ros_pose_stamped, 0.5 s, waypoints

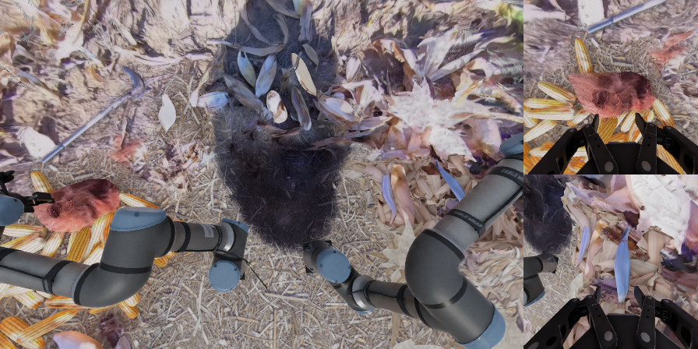R 236 -726 329, -10 13 -99, 37 -91 -16, 69. L 317 860 224, 0 0 -100, 34 -94 0, 74. Camera 214 93 1144, 17 -6 -98, -8 -100 4
right_pose: {position: {x: 0.2365, y: -0.7260, z: 0.3289}, orientation: {x: -0.978, y: -0.193, z: 0.038, w: 0.074}}
right_gripper: {position: 0.0692}
left_pose: {position: {x: 0.3171, y: 0.8603, z: 0.2237}, orientation: {x: -0.985, y: -0.175, z: 0.001, w: 0.000}}
left_gripper: {position: 0.0738}

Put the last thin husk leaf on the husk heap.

right_pose: {position: {x: 0.2370, y: -0.7240, z: 0.3386}, orientation: {x: -0.977, y: -0.191, z: 0.054, w: 0.079}}
right_gripper: {position: 0.0695}
left_pose: {position: {x: 0.3171, y: 0.8605, z: 0.2239}, orientation: {x: -0.985, y: -0.174, z: 0.001, w: 0.001}}
left_gripper: {position: 0.0744}
